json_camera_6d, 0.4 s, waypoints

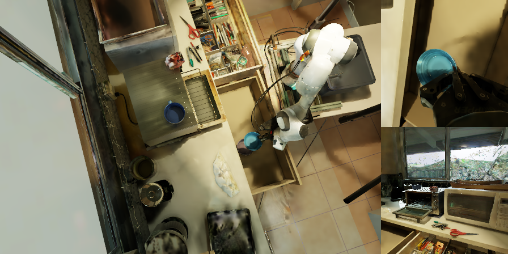R 437 63 1574, -40 11 91, 82 -40 41, 4. Camera 1773, 0 -18 -98
{"arm": {"position": [0.437, 0.063, 1.574], "rotation": [-0.410, -0.910, -0.067, 0.818, -0.399, 0.414], "gripper": 0.004}}

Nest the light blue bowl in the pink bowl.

{"arm": {"position": [0.427, 0.095, 1.644], "rotation": [-0.392, -0.917, -0.079, 0.812, -0.385, 0.439], "gripper": 0.000}}
